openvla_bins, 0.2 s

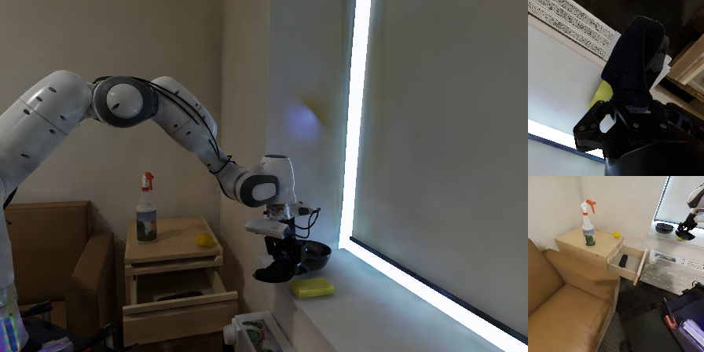R 70 280 1075, 10 97 22, -74 -7 67, 60. Camera 554, 3 -99 -16

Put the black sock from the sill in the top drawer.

112 129 142 125 135 127 65
